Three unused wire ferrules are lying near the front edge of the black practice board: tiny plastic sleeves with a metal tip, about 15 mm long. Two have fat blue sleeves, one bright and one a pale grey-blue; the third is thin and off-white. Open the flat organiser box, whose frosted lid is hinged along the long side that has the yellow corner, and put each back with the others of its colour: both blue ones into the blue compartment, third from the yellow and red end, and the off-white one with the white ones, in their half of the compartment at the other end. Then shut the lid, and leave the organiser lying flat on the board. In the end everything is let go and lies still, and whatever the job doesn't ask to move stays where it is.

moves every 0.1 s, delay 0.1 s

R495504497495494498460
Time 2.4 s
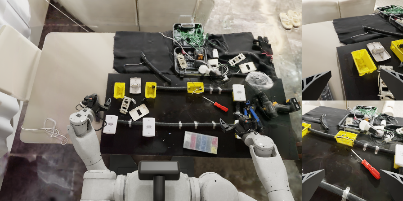C570 R611769325469558575593503536089e624700204 L432768354523560577596499472090e444760236

R490509493490488496460
R490510494488486495469
R490511493487486496488
R490510493487486496500
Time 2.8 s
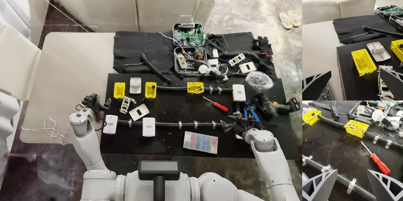C570 R607772322461569560586505550048e627698210 L432768354523560577596499472090e444760236

R490510493488486495500
R490510494488486495500
R489511494488486495500
R490511494488486495500
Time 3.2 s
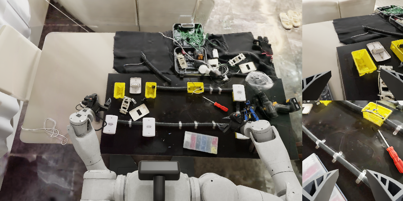C570 R602777319455581538575511565046e630695221 L432768354523560577596499472090e444760236

R490510493487486496500
R490510494487486496500
R491511494488486495500
R491511494488486495500
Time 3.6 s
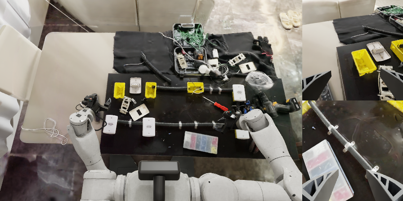C570 R598781316454588513561520576046e631693235 L432768354523560577596499472090e444760236

R491511494487486495500
R490513493487486495500
R490515492487486495500
R490517491487486496500
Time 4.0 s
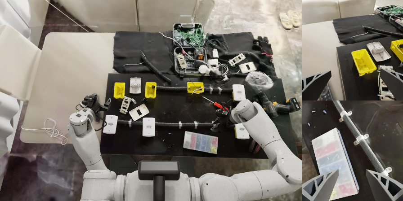C570 R594785313460591488547531583046e629693251 L432768354523560577596499472090e444760236

R489517491487485496500
R490518491487485495500
R490518492487485495500
R494511495492492497500
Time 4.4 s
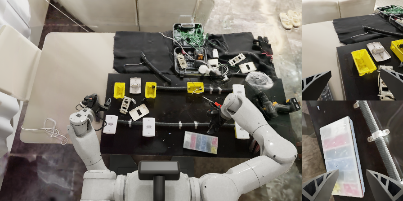C570 R589791309470588464532545584046e623693267 L432768354523560577596499472090e444760236

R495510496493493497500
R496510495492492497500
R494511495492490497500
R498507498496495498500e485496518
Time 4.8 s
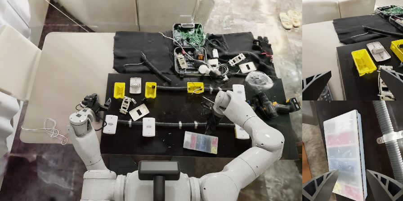C570 R587795308478585451523553581046e617695277 L432768354523560577596499472090e444760236

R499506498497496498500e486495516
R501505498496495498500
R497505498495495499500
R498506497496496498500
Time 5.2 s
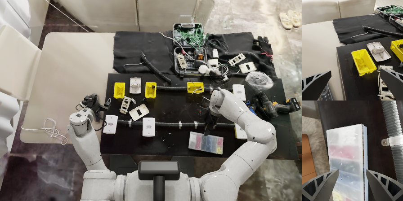C570 R586797307483582445519557580046e611695283 L432768354523560577596499472090e444760236

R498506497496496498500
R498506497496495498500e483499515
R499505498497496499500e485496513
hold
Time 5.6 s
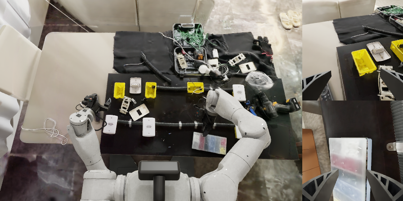C570 R584800305487579440515561577046e607696288 L432768354523560577596499472090e444760236

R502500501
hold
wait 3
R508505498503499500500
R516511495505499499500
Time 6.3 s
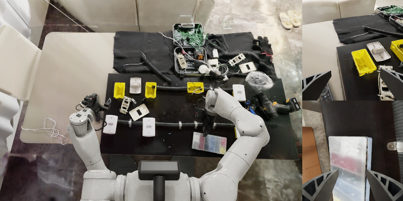C570 R585800306488579440515561578046e605695289 L432768354523560577596499472090e444760236

R518512492
R515511492
R509509492
R505505491e499496501
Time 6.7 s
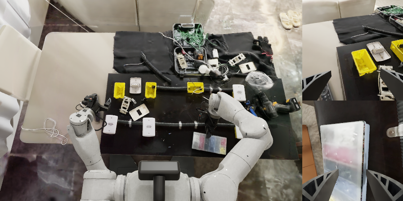C570 R591804304489582443515558580046e608695287 L432768354523560577596499472090e444760236

R501500493e498492502
R501496496
R499494497
R499493498
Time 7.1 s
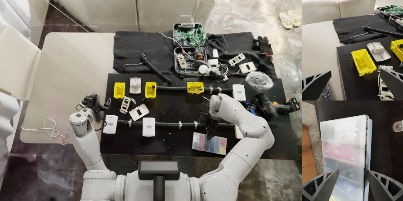C570 R591804302490582443515558580046e608693287 L432768354523560577596499472090e444760236

R500489497
R500487496
R500484495
R500482493e503482496
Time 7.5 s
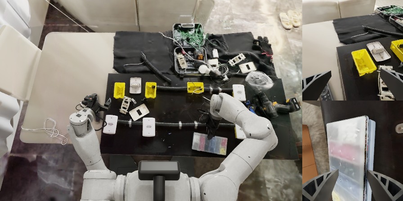C570 R591800301490582443515558580046e610690285 L432768354523560577596499472090e444760236

R499479490501500500500e507476491
R499477487503499499500
R497477480506500499500
R496477476508500499500
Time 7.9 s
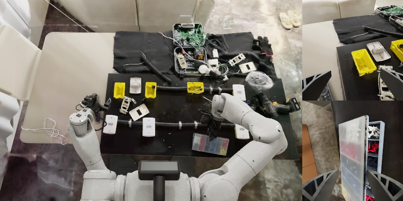C570 R591791298491584446515554582046e614682279 L432768354523560577596499472090e444760236

R494480470510500500500
R493482467512500500500
R493489475507500500500
R491494475508500500500e517507458
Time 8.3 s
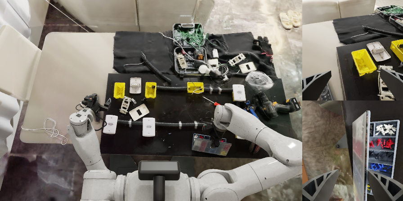C570 R589784287493591459517542589046e625678260 L432768354523560577596499472090e444760236

R495495472511500498500
R490496473508500501500
R488501478507500502500
R494502479507500500500e497472487
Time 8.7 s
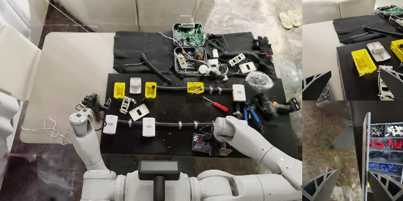C570 R587782279495596471517529594046e630681243 L432768354523560577596499472090e444760236

R498501477505500499500
R500500483503499499500
R497489493503499499500
R494478501505500499500
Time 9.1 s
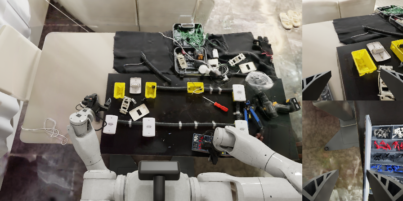C570 R586782272496598479517522596046e628672239 L432768354523560577596499472090e444760236

R497484503505500499500
R500494500e496489500
hold
hold
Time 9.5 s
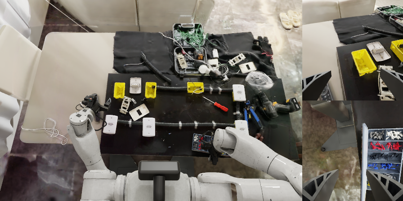C570 R585777273496599484518517597046e627665237 L432768354523560577596499472090e444760236

hold
hold
R488501508500497500464
R476501518502494500464
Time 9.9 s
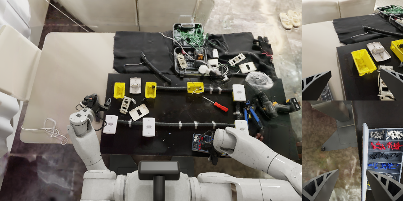C570 R584777273497599483517517597039e627667238 L432768354523560577596499472090e444760236

R468501524504492501477
R478501516502495501495
R477503515502497502500e497508526
R475506520503495501500e487486545
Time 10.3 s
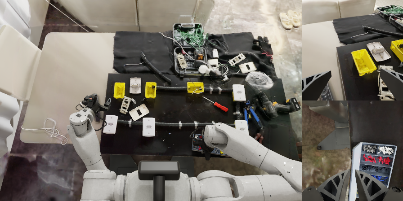C570 R575778280498599486509514599010e630681245 L432768354523560577596499472090e444760236

R472507522503492500500
R483505514502494499500
R483508513502494499500
R477512517502494500500
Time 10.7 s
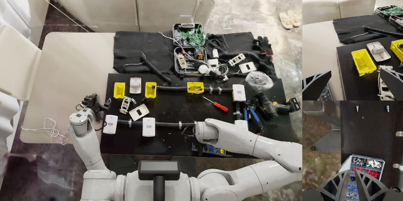C570 R566780287499599490501511599010e624677261 L432768354523560577596499472090e444760236

R473514520503492500500
R483509513502495500500e479492530
R482510512501495500500e476492529
R480513518503494499500
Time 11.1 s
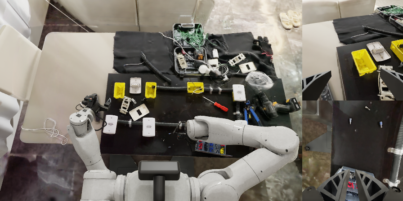C570 R557785293499600492493508599010e617676275 L432768354523560577596499472090e444760236

R473516520503492500500
R482510512501495500500
R483512512502496500500e476500521
R479518515502495500500e470502525
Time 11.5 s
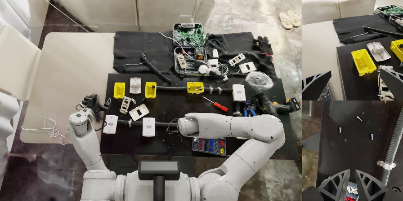C570 R549789300499600496484504599010e607677286 L432768354523560577596499472090e444760236

R479520516502494499500
R485514511502496499500
R488513509501497500500
R490514508
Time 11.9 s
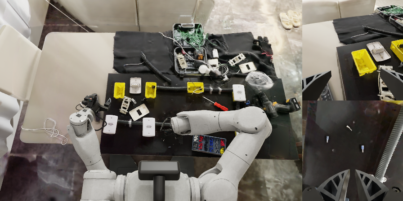C570 R542796305500600498478502598010e598679294 L432768354523560577596499472090e444760236

R491513508501498500500e481502511
R492511506e482499509
R496509506501498499500
R496507505
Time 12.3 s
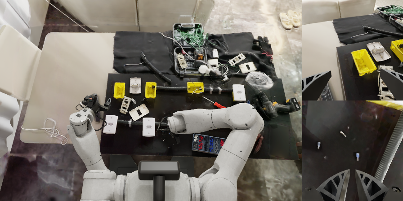C570 R538801307500600499475501597010e592680297 L432768354523560577596499472090e444760236

R497506503
R496505503501499500500
R496505504
R496505503e490499504
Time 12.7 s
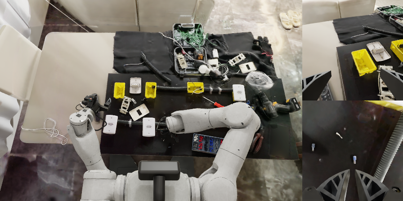C570 R537803309500600500474500597010e590682299 L432768354523560577596499472090e444760236

R496505504e490498504
R499503503
R501501503
hold
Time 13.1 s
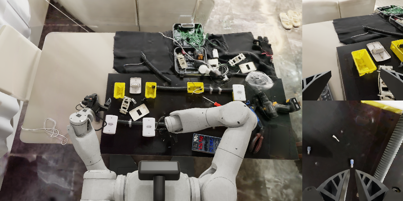C570 R535804309500600500474500596010e587682300 L432768354523560577596499472090e444760236

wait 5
R497506499500499500505
R494510498500499500505
R493512497
R494509499
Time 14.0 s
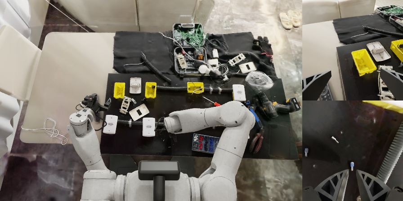C570 R535807309500600500473500596014e586684301 L432768354523560577596499472090e444760236

R496507499
R496505499
R497505499e492500503
R498506500e492500503
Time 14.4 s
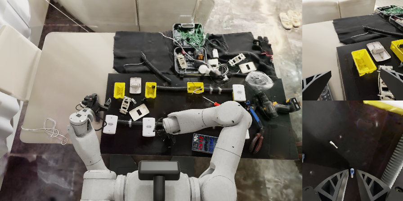C570 R533810309500600500473500596014e584686302 L432768354523560577596499472090e444760236

R500506501
R500505501
R500503499
hold
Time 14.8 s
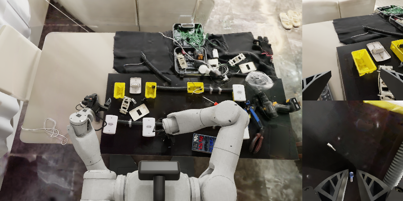C570 R533812309500600500473500596014e582686302 L432768354523560577596499472090e444760236

hold
hold
R500501500500499500486
R500501500500499500486
R500501499500500500495
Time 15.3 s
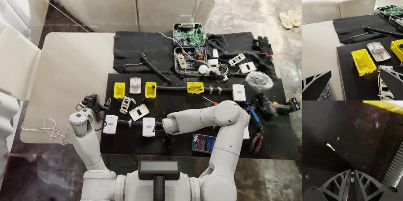C570 R533812309500600500473500596005e582686302 L432768354523560577596499472090e444760236

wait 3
R501493499
R501485499
R503470500
R504460500
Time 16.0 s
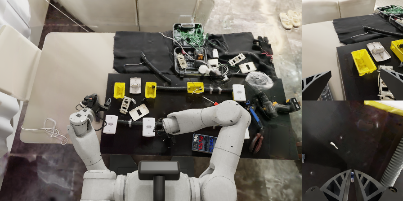C570 R533808309500600500473500596005e583684302 L432768354523560577596499472090e444760236

R502472501
R500490501
R500498499
hold
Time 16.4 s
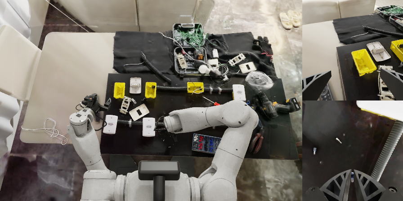C570 R534800309500600500473500596005e586677300 L432768354523560577596499472090e444760236

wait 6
R515499497499503500496
R530497495498507500496
R537497494498509499496
R536497494498508500496
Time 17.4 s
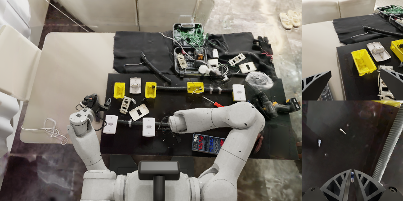C570 R541798307500600498479502598005e592675296 L432768354523560577596499472090e444760236

R537497494498508500496
R537497494498509500496
R536498494498509500496
R537499494498509500496
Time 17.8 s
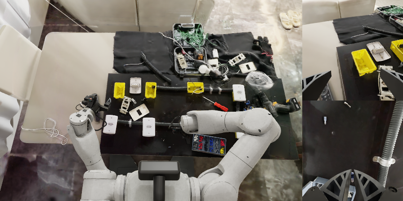C570 R556797305500600496490504599005e602673289 L432768354523560577596499472090e444760236

R537500494498509499496
R537502494498508499496
R537503494498507500496
R537504495499507500496
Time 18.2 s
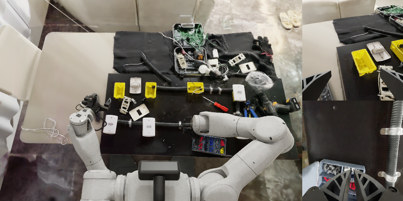C570 R570797302499600493502507600005e611671280 L432768354523560577596499472090e444760236

R537506495499506500496
R536508494499505500496
R535508495499505499496
R523506497499504499496
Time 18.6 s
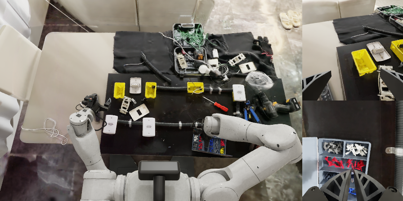C570 R584799299498600491509509599005e616671273 L432768354523560577596499472090e444760236

R518505498500503500496
R517505498500502500496
R519505497499503499496
R515504499
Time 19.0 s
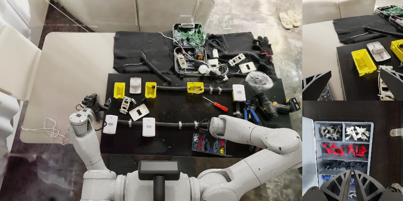C570 R591801298498600490513510599005e619671270 L432768354523560577596499472090e444760236

R513504499
R510503499500501500496
R509502499
R508502500
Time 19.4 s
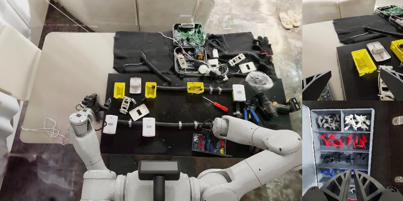C570 R595802297498599490515510598005e620672269 L432768354523560577596499472090e444760236

R508502499500501500496
R508502499
R507502500
R505502500
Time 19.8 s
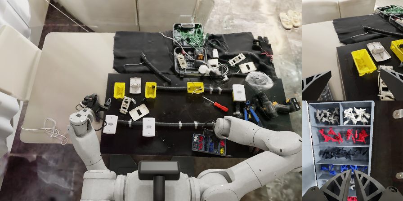C570 R597803297498599490516510598005e620672268 L432768354523560577596499472090e444760236

R503501500
R502501499
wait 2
R502505501
R502508501
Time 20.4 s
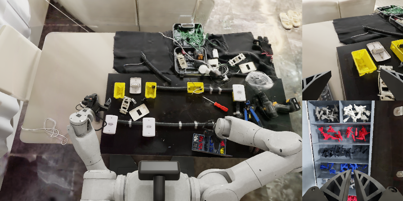C570 R598804297498599490516510598005e620672268 L432768354523560577596499472090e444760236

R502509500
R501507501
R501506501
R500506501
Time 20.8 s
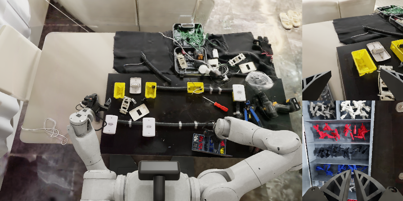C570 R599806297498599490516510598005e620674269 L432768354523560577596499472090e444760236

R500507500
R500506500
R500504500
hold
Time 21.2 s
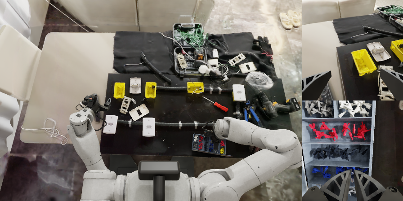C570 R599809297498599490516510598005e620676270 L432768354523560577596499472090e444760236

hold
hold
R500500500500500500514
R500500500500500500506
hold
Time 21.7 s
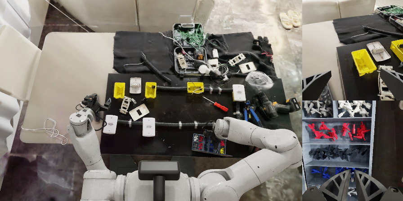C570 R599809297498599490516510598010e620676270 L432768354523560577596499472090e444760236

hold
hold
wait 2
R498486501
R496471501
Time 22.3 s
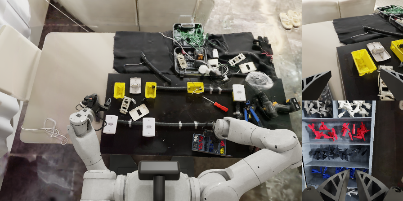C570 R599808297498599490516511598011e620675270 L432768354523560577596499472090e444760236

R483472503501498500500
R472480501502497500500
R470486500501496500500
R468489501502496500500
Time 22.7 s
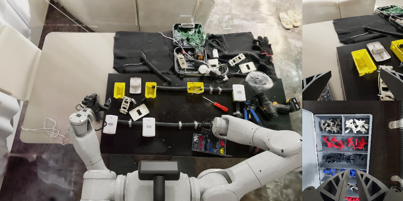C570 R592799297499600491514509599011e619670268 L432768354523560577596499472090e444760236

R465492500502496500500
R461494497501496501500
R475496498501497500500
R475497498501497500500
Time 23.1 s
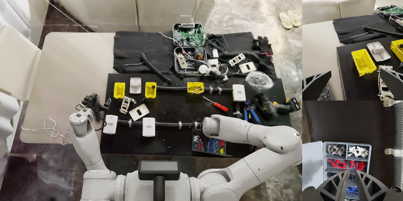C570 R579796298499600494510507599011e616669272 L432768354523560577596499472090e444760236

R469497497501496500500
R461497496502495501500
R475498496501497500500e493505511
R476501494501497500500
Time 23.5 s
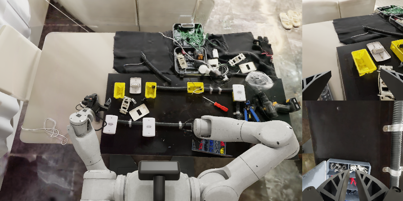C570 R567795298500600496506504600011e613671278 L432768354523560577596499472090e444760236

R470503493501497500500
R462504489501496501500
R476502493500497500500
R477506490500497500500e480503519
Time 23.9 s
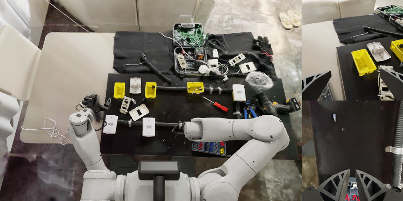C570 R556796296500600498502502600011e608675284 L432768354523560577596499472090e444760236

R473510489e474507523
R470511486500497500500
R479507489
R483507492500498500500
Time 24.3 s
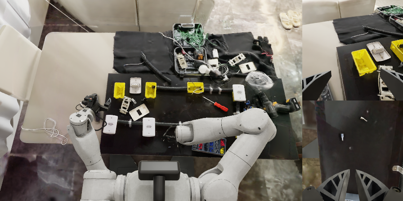C570 R546799292500600499500501600011e600679292 L432768354523560577596499472090e444760236

R484507493e476500515
R485507492501498500500e472497515
R490505496501497499500
R492504495
